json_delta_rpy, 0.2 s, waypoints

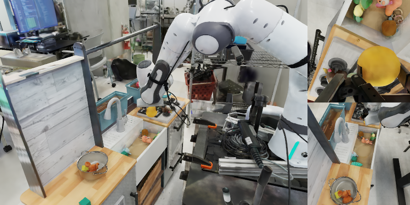R 633 -260 90, 3 -38 -93, 94 32 -10, 56. Camera 256 766 715, 30 -83 -47, -94 -33 0

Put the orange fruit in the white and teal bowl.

{"arm": {"position": {"x": 1.1, "y": -40.4, "z": 41.1}, "rotation": {"roll": 3.9, "pitch": -2.5, "yaw": 3.0}, "grip": 0.17}}
